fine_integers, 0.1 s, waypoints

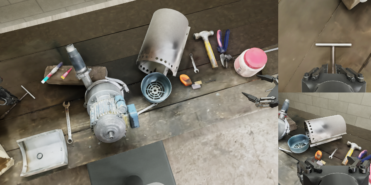R 304 -564 262, 71 40 -59, 51 -86 4, 89. L 591 391 13, 6 -7 -100, -84 -54 -1, 21. Camera 186 -95 1073, 25 -7 -97, -29 -96 0
30443,-56430,26217,-25222,-7268,-13064,8940,59063,39094,1277,27268,-14907,1251,2138

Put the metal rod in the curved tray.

30442,-56430,26217,-25222,-7268,-13064,8940,58935,39004,938,27233,-14887,1205,0
